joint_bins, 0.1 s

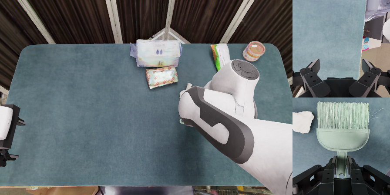R joints 5 -1 -3 -146 14 139 12, 432 -206 133, -8 15 -99, -91 -41 1, 21. L joints 7 -42 8 -154 5 111 53, 310 338 305, -2 -1 -100, -100 -4 2, 85. Camera 225 -22 843, 38 0 -93, 1 -100 1

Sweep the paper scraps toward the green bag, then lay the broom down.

129 129 136 123 108 135 161 0 128 128 128 128 128 128 128 255
